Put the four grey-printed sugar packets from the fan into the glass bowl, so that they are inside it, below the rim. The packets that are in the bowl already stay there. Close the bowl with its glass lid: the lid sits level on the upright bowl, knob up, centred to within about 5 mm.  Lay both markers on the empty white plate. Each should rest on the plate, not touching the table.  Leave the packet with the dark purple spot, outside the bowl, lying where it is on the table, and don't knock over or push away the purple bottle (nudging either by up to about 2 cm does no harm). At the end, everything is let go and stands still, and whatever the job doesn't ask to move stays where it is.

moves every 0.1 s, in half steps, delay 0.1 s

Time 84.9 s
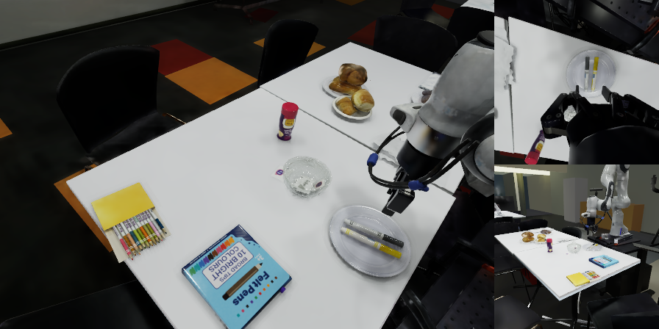C545 R586620340500600500450500413060e631466284

hold
hold
hold
hold
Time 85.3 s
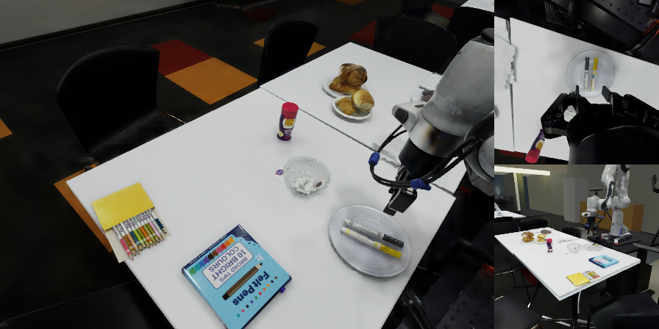C545 R586619340500600500450500413060e632465283

hold
hold
hold
hold
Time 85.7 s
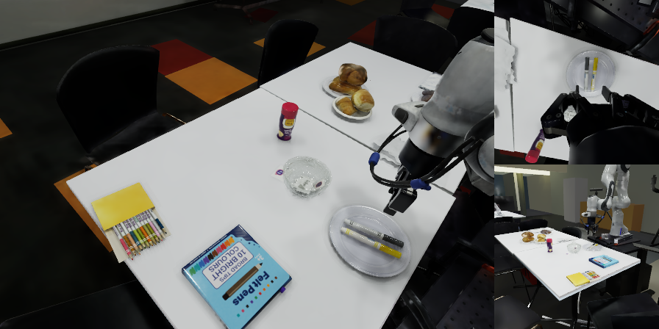C545 R586619340500600500450500413060e632465283

hold
hold
hold
hold
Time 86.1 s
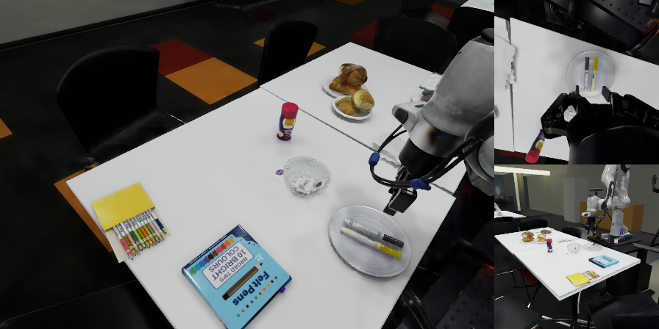C545 R586619340500600500450500413060e632465283

hold
hold
hold
hold
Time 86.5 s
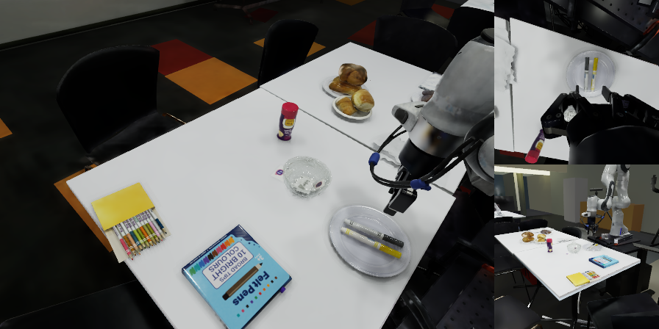C545 R586619340500600500450500413060e632465283

hold
hold
R498500504
R498500504
done
